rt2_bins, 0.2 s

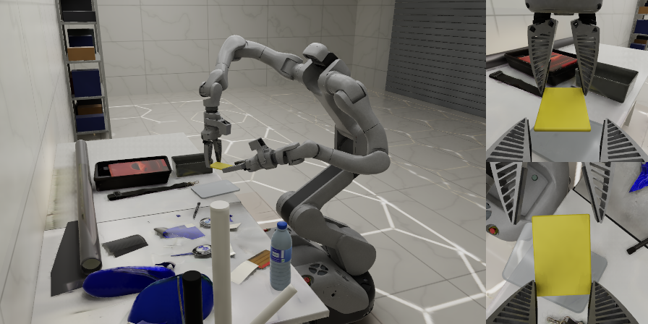R 470 -109 150, 0 0 -100, 82 57 0, 66. L 408 -36 144, 56 -74 -37, -80 -60 1, 88. Camera 976 1689 831, -32 -88 -34, -94 34 0

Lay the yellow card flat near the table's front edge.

0 128 128 128 128 128 128 139 129 127 128 128 128 128 64
